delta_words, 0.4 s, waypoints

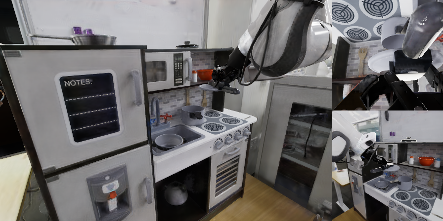R 202 98 614, -25 67 70, -94 -1 -33, 48. Camera 331, -1 31 95, 100 4 0

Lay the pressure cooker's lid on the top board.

R left 33 up 172 near 22 ccw 2 tipright 1 close 40
